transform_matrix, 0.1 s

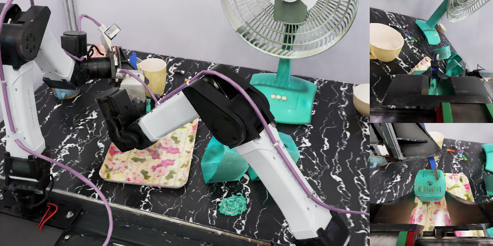R 313 191 72, 94 22 -25, 23 -97 0, 83. L 392 201 139, 58 -81 -12, -60 -52 61, 11. Camera -475 -183 714, 76 23 -61, 30 -95 0
right matrix: 0.243 0.233 0.942 0.313 0.060 -0.973 0.225 0.191 0.968 0.002 -0.251 0.072; gripper: 0.083
left matrix: 0.554 -0.600 0.578 0.392 0.280 -0.519 -0.808 0.201 0.784 0.609 -0.119 0.139; gripper: 0.011

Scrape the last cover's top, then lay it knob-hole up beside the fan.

right matrix: 0.243 0.233 0.942 0.313 0.061 -0.973 0.224 0.191 0.968 0.003 -0.250 0.072; gripper: 0.042
left matrix: 0.594 -0.561 0.577 0.395 0.266 -0.540 -0.798 0.190 0.760 0.627 -0.172 0.121; gripper: 0.000
